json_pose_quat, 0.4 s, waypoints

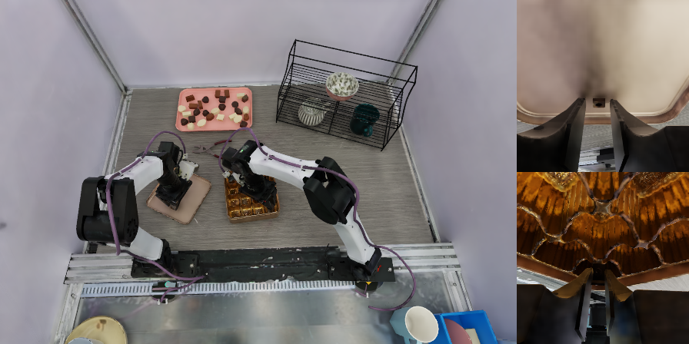R 194 -22 55, -12 -15 -98, 82 -57 -2, 14. L 206 311 17, 1 0 -100, -45 -90 0, 27. Camera -133 0 939, 45 2 -89, 2 -100 -1
{"right": {"position": [0.194, -0.022, 0.055], "rotation": [0.036, 0.881, 0.463, -0.089], "gripper": 0.014}, "left": {"position": [0.206, 0.311, 0.017], "rotation": [0.001, -0.973, 0.229, -0.003], "gripper": 0.027}}

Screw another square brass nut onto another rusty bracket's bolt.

{"right": {"position": [0.193, -0.025, 0.055], "rotation": [0.041, 0.880, 0.463, -0.096], "gripper": 0.000}, "left": {"gripper": 0.028}}
